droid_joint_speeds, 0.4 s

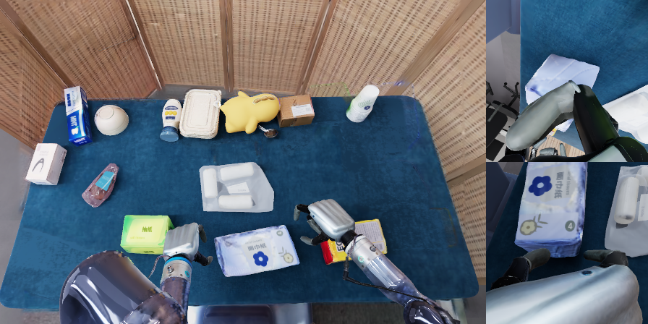R joints 11 -73 39 -112 -59 19 -30, 341 -176 125, -16 59 -79, 96 27 0, 43, tips 1 91 124, -5 128 145, -20 74 102, -28 70 78, -43 71 65. L joints -132 -86 15 -129 -45 60 -18, 287 79 115, -8 -59 -80, 88 34 -34, 44, tips 3 89 124, 19 131 143, 28 80 100, 37 74 77, 49 74 66. Camera 229 -12 854, 39 -1 -92, 0 -100 1

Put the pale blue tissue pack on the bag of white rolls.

[-0.23, -0.60, 0.20, 0.48, -0.74, -0.36, 0.22, 0.60, 0.000, 0.000, 0.000, 0.000, 0.000, 0.000, 0.000, 0.000, 0.000, 0.000, 0.000, 0.000, 0.000, 0.000, 0.000, 0.23, -0.51, 0.01, 0.39, 0.11, 0.16, -0.08, 0.58, 0.000, 0.000, 0.000, 0.000, 0.000, 0.000, 0.000, 0.000, 0.000, 0.000, 0.000, 0.000, 0.000, 0.000, 0.000]
